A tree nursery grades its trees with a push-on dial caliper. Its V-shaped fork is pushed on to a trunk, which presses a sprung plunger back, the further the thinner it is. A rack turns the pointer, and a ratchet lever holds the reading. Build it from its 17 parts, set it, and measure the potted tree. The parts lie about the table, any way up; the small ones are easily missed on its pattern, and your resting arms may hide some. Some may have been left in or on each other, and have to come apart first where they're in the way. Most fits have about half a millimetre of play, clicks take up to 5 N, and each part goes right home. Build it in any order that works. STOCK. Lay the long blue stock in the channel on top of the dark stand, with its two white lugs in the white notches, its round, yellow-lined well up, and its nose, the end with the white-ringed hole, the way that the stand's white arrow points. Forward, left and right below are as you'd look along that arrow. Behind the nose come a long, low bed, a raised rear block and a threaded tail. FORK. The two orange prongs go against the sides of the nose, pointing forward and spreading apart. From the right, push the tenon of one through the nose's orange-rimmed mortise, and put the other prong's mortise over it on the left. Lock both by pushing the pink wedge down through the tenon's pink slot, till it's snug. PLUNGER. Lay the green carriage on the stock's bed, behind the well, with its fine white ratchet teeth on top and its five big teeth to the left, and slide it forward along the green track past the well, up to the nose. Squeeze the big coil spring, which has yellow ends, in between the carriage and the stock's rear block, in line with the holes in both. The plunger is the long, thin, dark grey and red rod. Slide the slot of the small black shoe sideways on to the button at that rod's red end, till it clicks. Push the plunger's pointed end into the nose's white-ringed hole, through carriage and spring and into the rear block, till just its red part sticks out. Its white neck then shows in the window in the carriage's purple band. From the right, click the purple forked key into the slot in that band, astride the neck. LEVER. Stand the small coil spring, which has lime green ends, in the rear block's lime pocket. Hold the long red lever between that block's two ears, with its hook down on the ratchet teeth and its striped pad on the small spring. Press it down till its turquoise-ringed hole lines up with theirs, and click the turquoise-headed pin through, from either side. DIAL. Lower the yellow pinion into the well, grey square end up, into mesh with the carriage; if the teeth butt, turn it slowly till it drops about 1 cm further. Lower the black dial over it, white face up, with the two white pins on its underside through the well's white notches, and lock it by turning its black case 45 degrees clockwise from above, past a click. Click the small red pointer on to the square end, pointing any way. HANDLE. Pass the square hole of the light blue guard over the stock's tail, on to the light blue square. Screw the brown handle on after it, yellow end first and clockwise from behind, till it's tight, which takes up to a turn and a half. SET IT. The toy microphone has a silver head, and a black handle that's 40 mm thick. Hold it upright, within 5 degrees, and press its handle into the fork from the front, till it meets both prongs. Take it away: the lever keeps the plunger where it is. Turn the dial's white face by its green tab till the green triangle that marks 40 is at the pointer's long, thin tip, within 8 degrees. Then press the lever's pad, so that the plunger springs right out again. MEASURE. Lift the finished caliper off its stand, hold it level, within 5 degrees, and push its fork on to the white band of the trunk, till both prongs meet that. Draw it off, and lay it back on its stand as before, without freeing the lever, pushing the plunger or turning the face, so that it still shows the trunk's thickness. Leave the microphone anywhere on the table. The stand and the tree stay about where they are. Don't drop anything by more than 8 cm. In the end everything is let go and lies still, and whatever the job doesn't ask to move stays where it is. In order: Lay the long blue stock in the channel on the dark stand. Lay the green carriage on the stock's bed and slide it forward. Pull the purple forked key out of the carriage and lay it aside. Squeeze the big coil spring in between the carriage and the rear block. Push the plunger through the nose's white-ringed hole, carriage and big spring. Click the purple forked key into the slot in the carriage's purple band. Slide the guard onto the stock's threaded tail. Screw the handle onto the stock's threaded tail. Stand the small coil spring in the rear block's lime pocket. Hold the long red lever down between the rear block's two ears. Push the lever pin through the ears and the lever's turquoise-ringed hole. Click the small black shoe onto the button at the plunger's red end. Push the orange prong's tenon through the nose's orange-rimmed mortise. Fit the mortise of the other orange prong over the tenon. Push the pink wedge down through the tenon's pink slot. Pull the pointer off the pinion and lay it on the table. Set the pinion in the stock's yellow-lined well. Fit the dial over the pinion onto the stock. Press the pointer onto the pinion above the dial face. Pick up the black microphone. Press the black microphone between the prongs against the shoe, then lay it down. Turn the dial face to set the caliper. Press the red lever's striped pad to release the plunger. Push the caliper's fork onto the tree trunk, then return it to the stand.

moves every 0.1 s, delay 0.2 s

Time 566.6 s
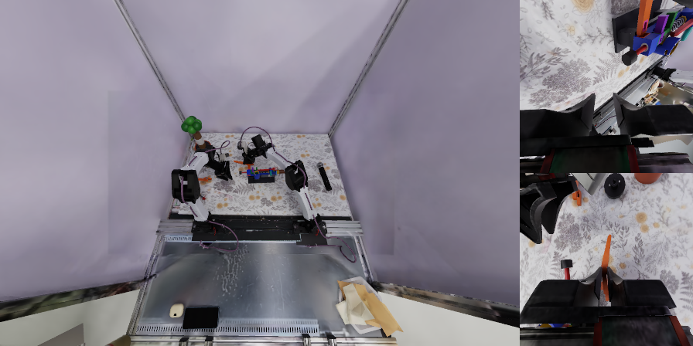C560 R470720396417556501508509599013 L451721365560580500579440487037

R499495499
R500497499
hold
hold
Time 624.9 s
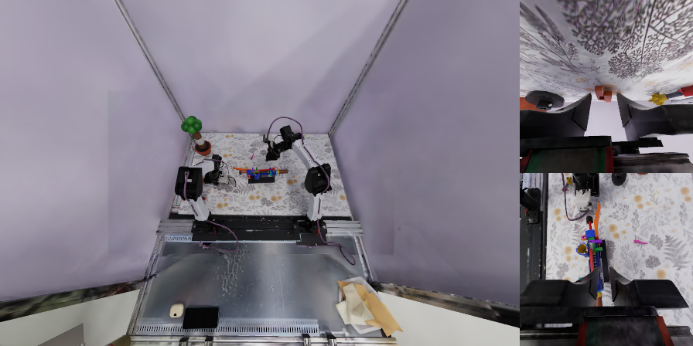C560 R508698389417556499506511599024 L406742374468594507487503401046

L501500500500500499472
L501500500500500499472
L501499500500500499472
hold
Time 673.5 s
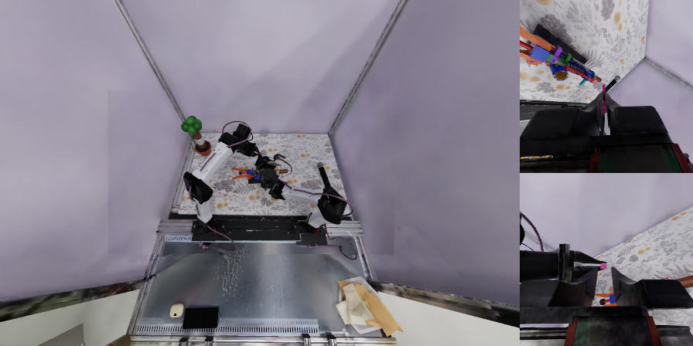C560 R503675379501495600581558502031 L497682387536583542541445573005

R495496510
R494494507
R494495506
R494495505
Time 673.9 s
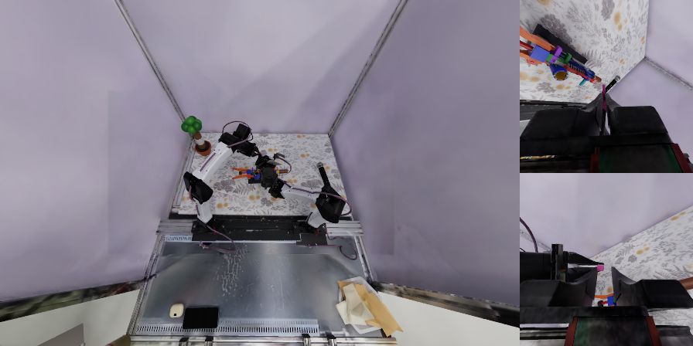C560 R503677381502496600582557501031 L497682387536583542541445573005

R494496505
R495496505
R497497503
R498497502 L501499497
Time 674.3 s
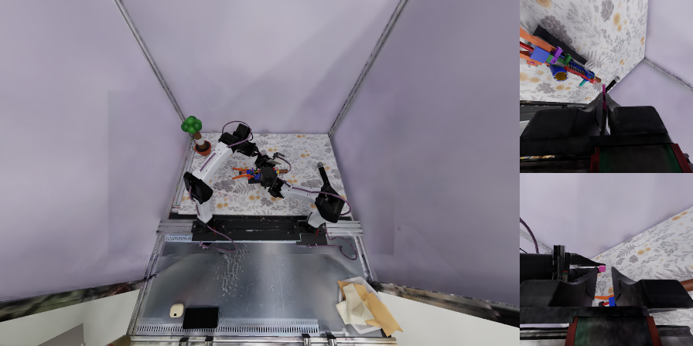C560 R502676381502496600582558501031 L496682387535583543541445572005

R498498500 L502500496
R498498500 L502500496
R498498500 L502500496
R498498500 L502500496
R499498500 L502500496
R499498500 L502500496
R499498500 L502500496
R499498500 L502500496
R499498500 L502500496
R499498500 L502500496
R499498500 L502500496
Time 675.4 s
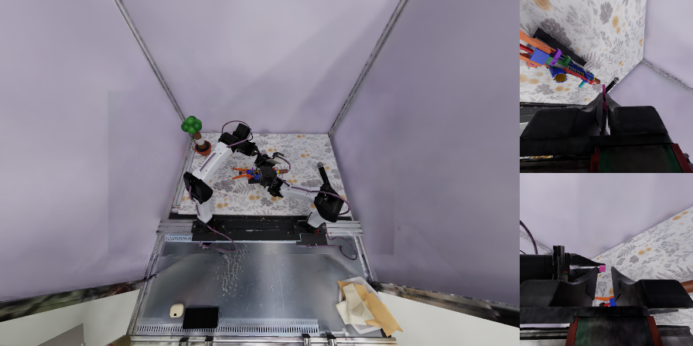C560 R502676382502496600581558501030 L496681388535583544540444573005

R499498500 L502500496
R499498500 L502500496
R499498500 L501500496
L501500496
L501500496
L501500497
L501500497
L501500497
L502499497
L501498500
L501498501
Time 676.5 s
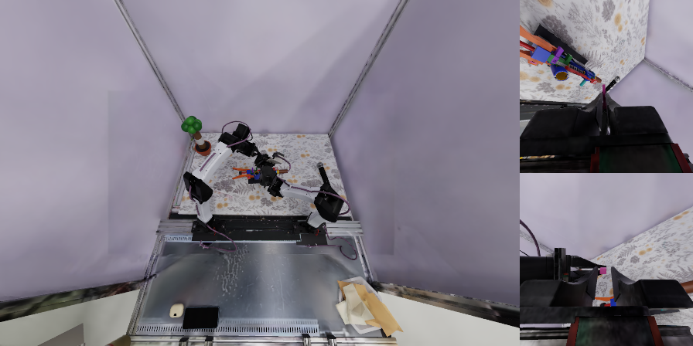C560 R502676382502495600581559501030 L496682387536583542540445573005

R500500499500500499470
R500500499500500499470
R502503500499501498482
R501503499499500499489
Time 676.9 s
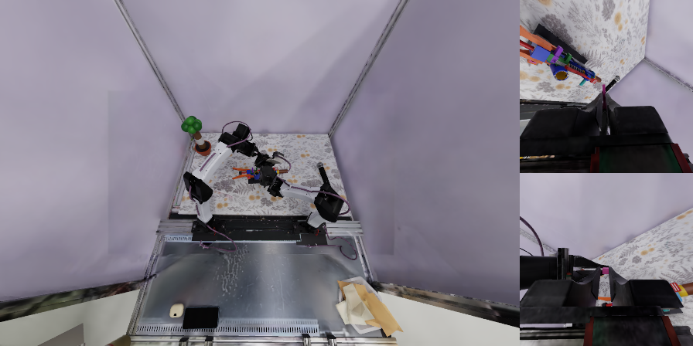C560 R501675382501495600580559502016 L496682387536583542540445573005

R501503499499500499489
R501503499499500499489
R501503500
R501503500
R501503499
R501503499
R501503500
R501503500
R501503500
R501503499
R501503500
R501503500
R501503500
R500503500
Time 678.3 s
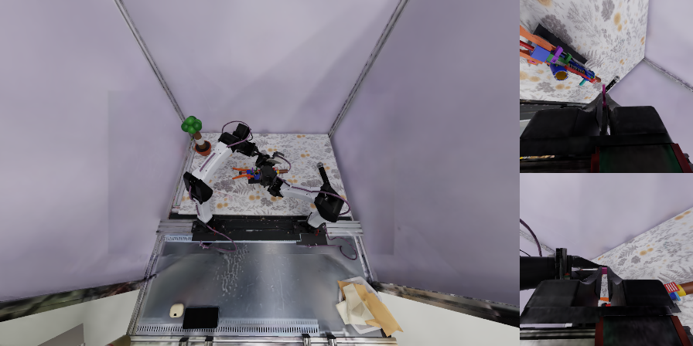C560 R501675382501495600580559502012 L496681387536583543540445573005

R500503500
R500503500 L499502499499500501518
R500503500 L498503497498500501518
R501502500 L494497493497500502516
R500502499 L489489494497498502500
R500502500 L489473494500498500500
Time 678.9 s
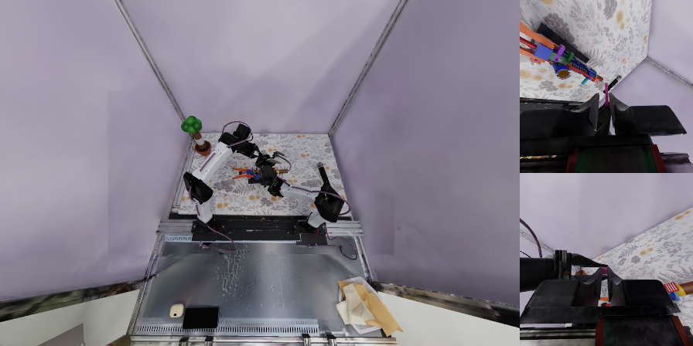C560 R501675382501495600580559502012 L496682385535584541542447573021

R501505500 L489461494502498498500
R502509501499502497490 L491469496502498497500
R502507501499502497490 L490484502501497499500
R502508501499502497490 L492498507500496500500
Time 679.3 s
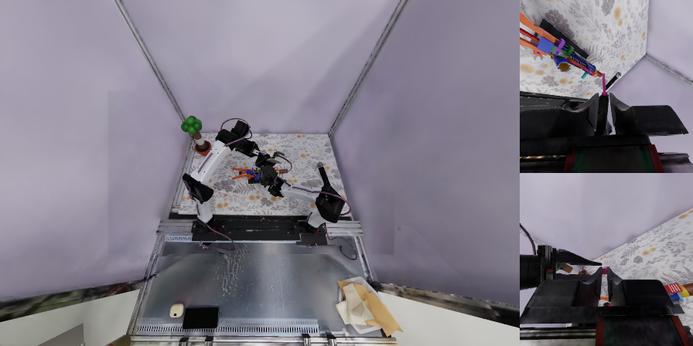C560 R501673382500494600579561504012 L495673382537584541543446572022

R503501500 L486506512500493503500
R504495499 L484506516501492503500
R504494499 L484506517501492503500
R503493499 L485506516501492503500
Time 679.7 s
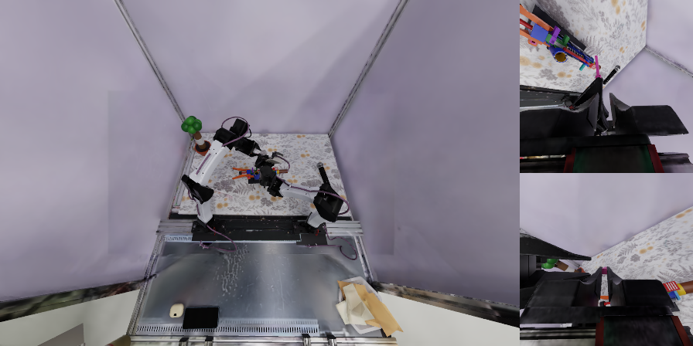C560 R501677382500497600582558502012 L497670379541582539544445571022

R503492499502501503490 L487505514501493503500
R502492499502501503490 L491505511501494503500
R502493500 L496504507500496502500
R502495500 L499504504
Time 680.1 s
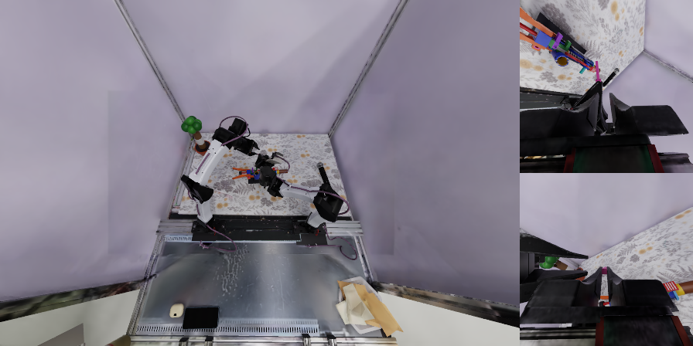C560 R501677382500496600582557502012 L495670382539583541543445572022

R502496500 L501503502
R501497499 L501503501
R501498499 L502503501
R501498499 L502503501
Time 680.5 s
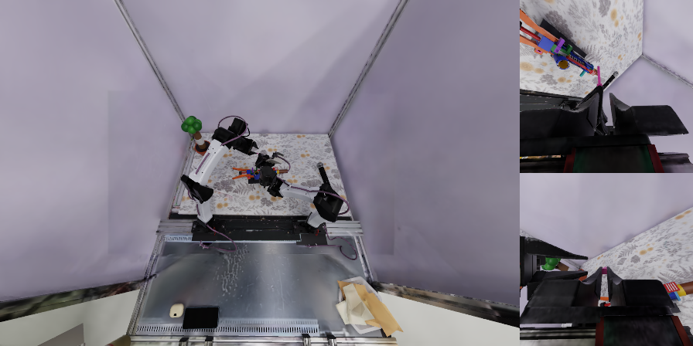C560 R501676382501495600581559502012 L494670383536583543541445572022

R501498500 L502502500
L501501500
L500498499
L500498499
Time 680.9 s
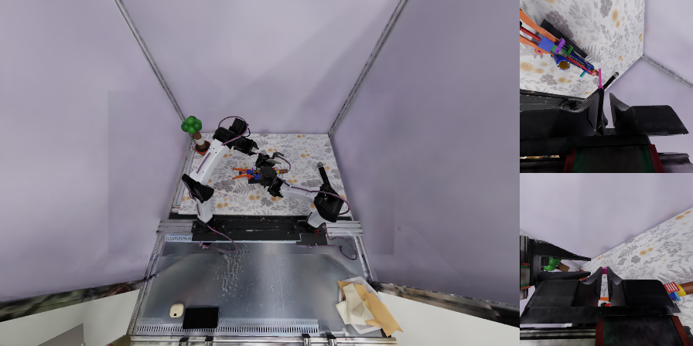C560 R501675382501495600581559502012 L494671383536583542541446573022

L500498499
L500498499
L500498499
L500498499
L500498499
L500498499
R496502499499496497490 L492503498506500499500
R492504498499492494490 L484508497512500500500
R490505497499490493490 L475515490513500501500
R489507497499489492490 L473508489515501501500
R489507498499489492490 L474507489514501501500
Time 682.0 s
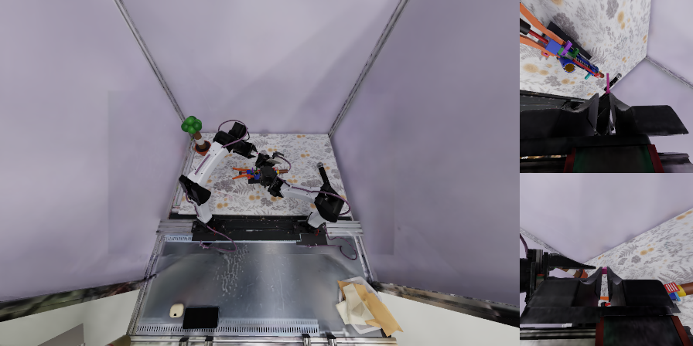C560 R501675382499495600581558504012 L491677380534584541542447574022

R491507499499491493490 L480507494511501502500
R491507498499489492490 L479515493509500503500
R491508497499487491490 L477519491509500504500
R491510496499485489490 L472525486509499505500
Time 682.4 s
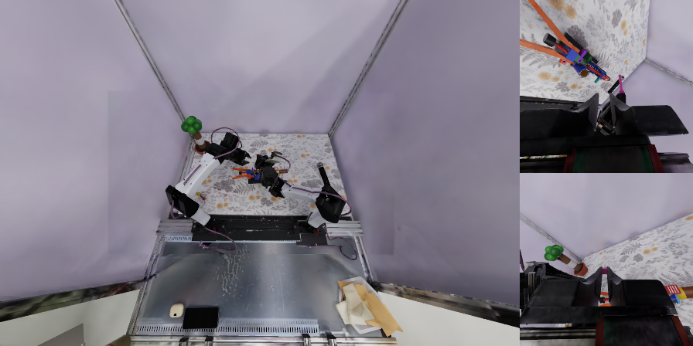C560 R498677381490496599584554511012 L483681375534581548542441569022

R492508497500488491490 L479514491508500504500
R491509496499486490490 L482513492510499504500
R490510495499485490490 L484519492510498504500
R490510495499484489490 L481530486509497506500
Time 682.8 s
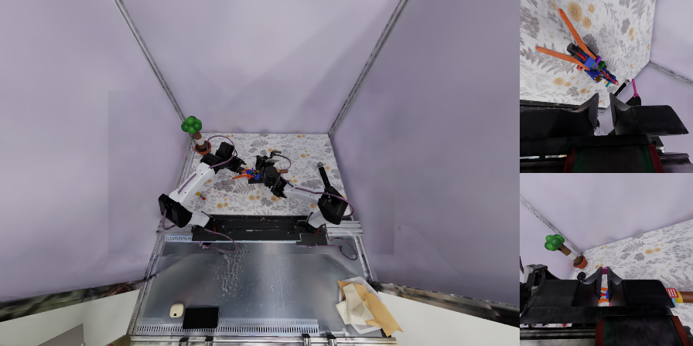C560 R497678380479497598586548520012 L476689369530580552543440568022

R489509494499483489490 L487532484509496506500
R488510493499482488490 L496530485511496505500
R489511493499483489490 L502529486511495504500
R489512493499483489490 L509529487510494504500
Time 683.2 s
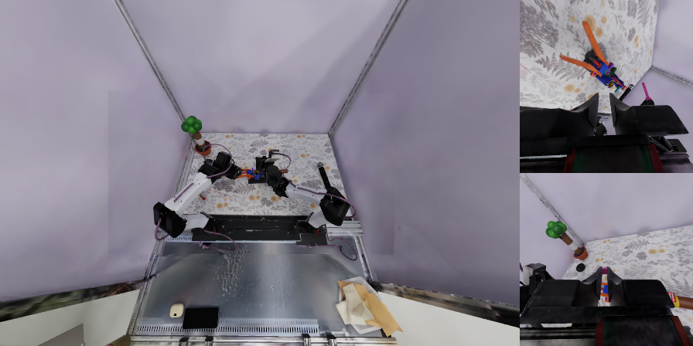C560 R495680379466501594586541531012 L470699363525579556544439566022

R489512493500482489490 L515527490510494503500
R489511493500482489490 L519527490510494502500
R490510492500482489490 L521528490509494502500
R490509492500483489490 L522527490509493502500
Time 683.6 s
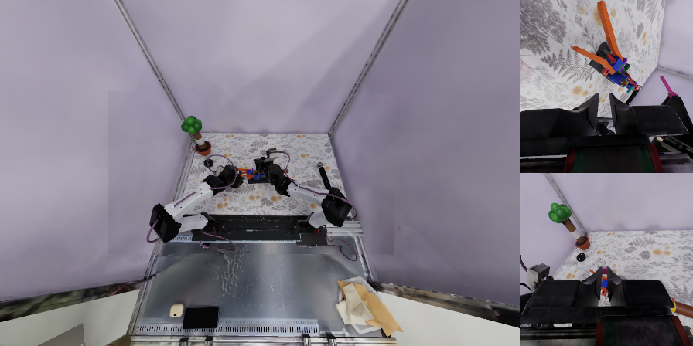C560 R493683378453505588584533543012 L474709356521576561548437562022

R490508492500483489490 L525527491508494502500
R491504494500487492490 L517521496507494501500
R491502494500485492490 L514522494505495503500
R489500494501483492490 L513523491505497504500
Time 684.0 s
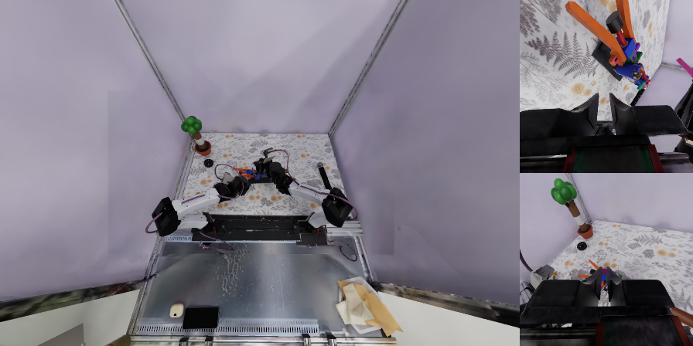C560 R492688376442513580580524554012 L482718350519574565550436558022

R490496496501484493490 L512522490504499505500
R489494496502483493490 L512528486503500507500
R487495495502481492490 L512529485503500507500
R488496496502484493490 L510525487503501506500
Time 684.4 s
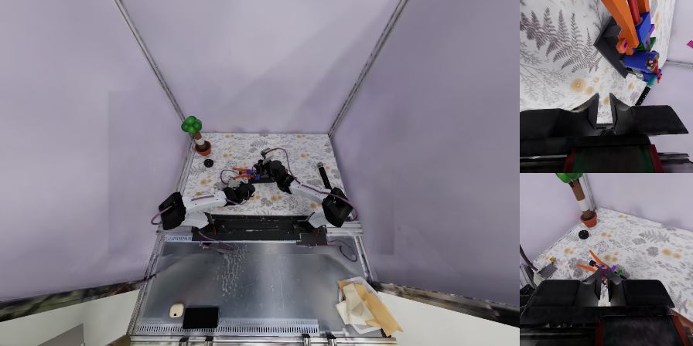C560 R491692374434520572575519564012 L488725346517573566552436557022

R487499496501482491490 L503517493503500505500
R486504495500480489490 L496506501503498503500
R486508495499477487490 L495503503503497502500
R487512494499476486490 L494504502503498503500
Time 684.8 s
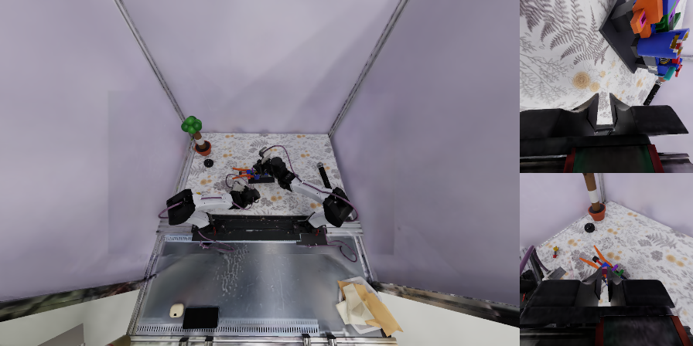C560 R490691372425525562566513574012 L492731342516573566556438555022

R488514492499475485490 L494504501502498503500
R488515491498475485490 L494504501502499503500
R488514490498474485490 L495505500502499503500
R489514490498474485490 L496505499501499503500
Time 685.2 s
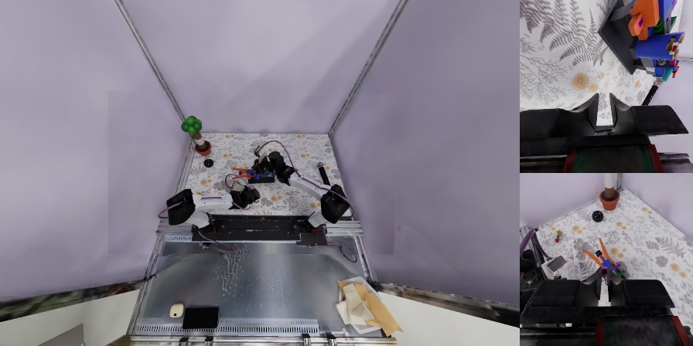C560 R487693371419536546551506586012 L492730342516572567555437555022

R491515489497474485490 L497504499
R493516489497474485490 L498502500
R495516487496474485490
R496516486496474484490
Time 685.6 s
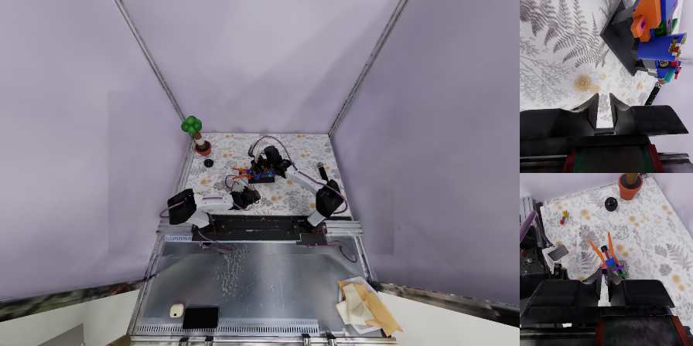C560 R484696369416548527531500595012 L491731342514572568556437554022

R494513489496475486490
R492510492497476487490
R490509494498482492490
R489509494498487495490
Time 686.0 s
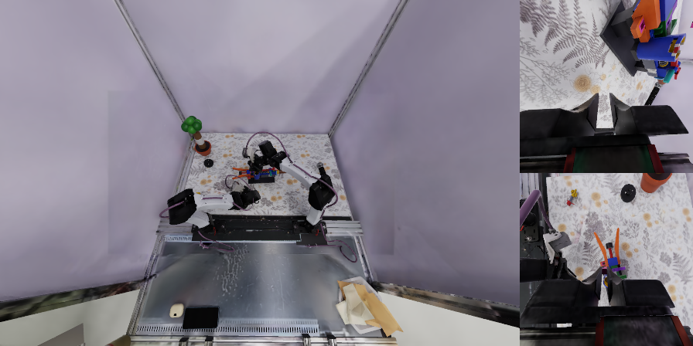C560 R482698369420559510510497599012 L491731342513572569556437554022

R490509494497491498490
R490508495497493499490
R489508494497494500490
R490510492497495501490
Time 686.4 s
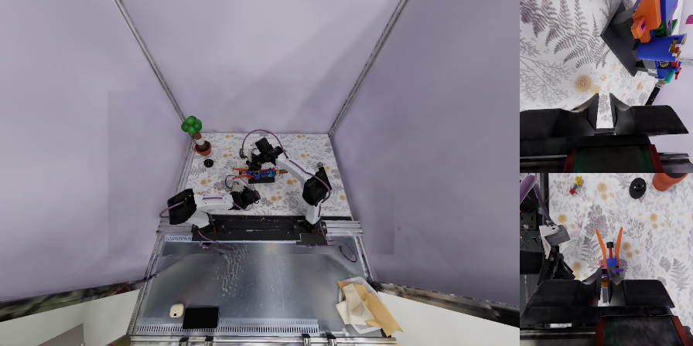C560 R481700370424564503501496600012 L491732342513572568556438555022

R490511491496495501490
R491513492496496501490
R491512493496496501490
R491512493496496501490
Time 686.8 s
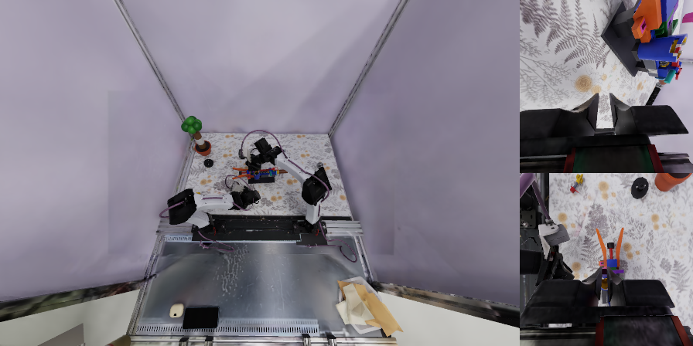C560 R481700370424565502499496600012 L491732342513572568556438555022

R491509494497496501490
R491508494497496501490
R491509494497496501490
R491508495497496501490
R492507496497497501490
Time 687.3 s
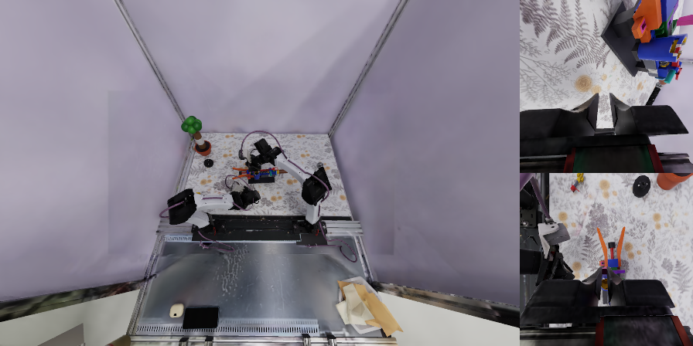C560 R481701369424565501499497600012 L491732342513572568556438555022

R494504497498498501490
R497499499
R498495501
R499495501
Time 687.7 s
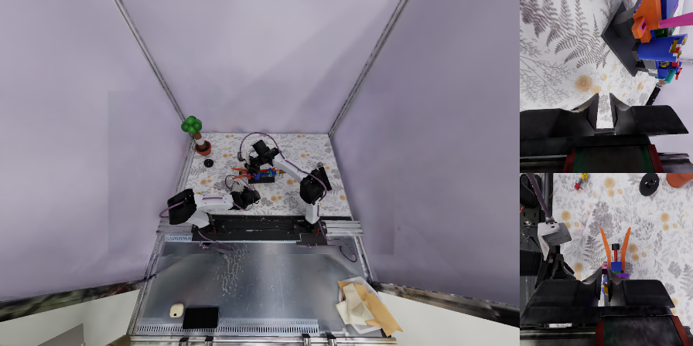C560 R479705368425566497496500600012 L491732342513572568556438555022

R500496501
R500496501
R500497501
R500497501
R500497501
R500497501
R500497501
R500498501501500501490
R499499501501499501490
R499501500
R500503499501498500490
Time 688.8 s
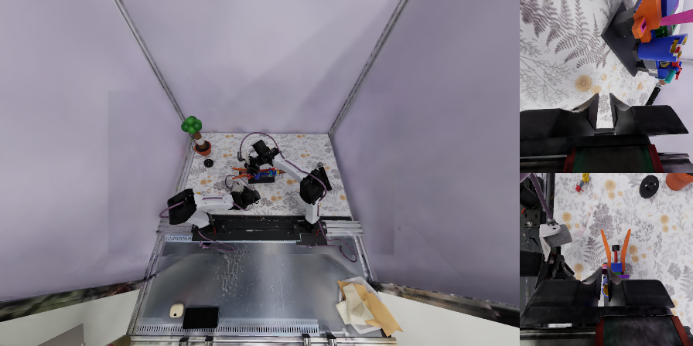C560 R478704368424565497496500600012 L491732342513572568556438555022

R500505499
R500507498
R500508498
R501509498
